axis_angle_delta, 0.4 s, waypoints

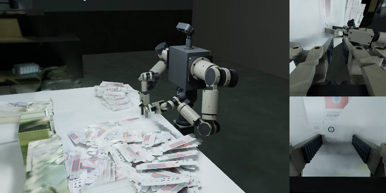R 299 -106 13, 0 0 -100, 17 -98 0, 57. L 289 46 126, 1 -90 -43, 13 -43 90, 17. Camera 944 1677 861, -32 -88 -34, -94 34 0

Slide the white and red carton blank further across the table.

right position: 0.0 0.0 -0.3; rotation: 0.16 0.06 -0.98 0.1; gripper: 5.1
left position: 0.0 0.0 0.0; rotation: -0.21 -0.89 -0.40 0.1; gripper: 1.8
